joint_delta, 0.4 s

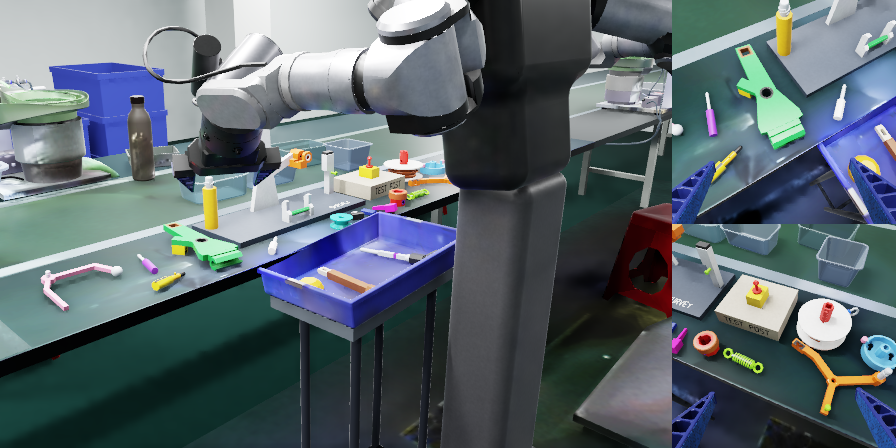R joints 53 -46 -44 -127 -110 46 -146, 251 -411 218, 76 31 -56, 40 -91 4, 103. L joints 47 50 38 -126 101 48 138, 264 382 187, 67 -38 -64, -48 -88 1, 103. Camera -569 1004 473, 64 -69 -33, -73 -68 1

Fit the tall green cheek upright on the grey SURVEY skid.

L422613417463404503387500
